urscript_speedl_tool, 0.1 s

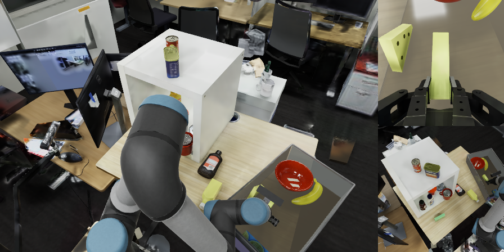R 285 931 447, 34 85 40, 75 1 -66, 23. Camera 975, 0 71 70, 100 0 0

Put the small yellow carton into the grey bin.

speedl(in_tool([-0.009, -0.003, 0.011, -0.06, -0.01, 0.08]), a=5)
rq_move(255)
